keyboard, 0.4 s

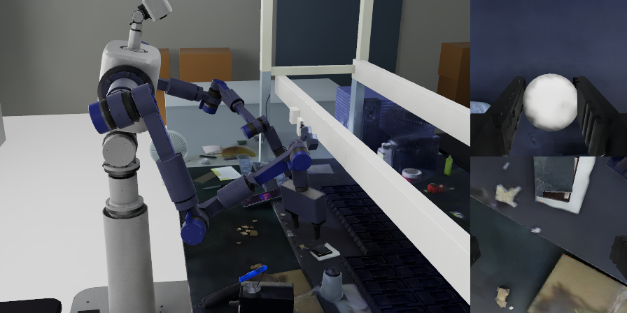R 221 770 1450, 16 98 12, 61 -1 -79, 82. L 236 822 1962, 44 90 7, 13 1 -99, 28. Camera 869, 0 34 94, 100 0 0

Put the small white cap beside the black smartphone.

R> x1 L> f10 s2 x6
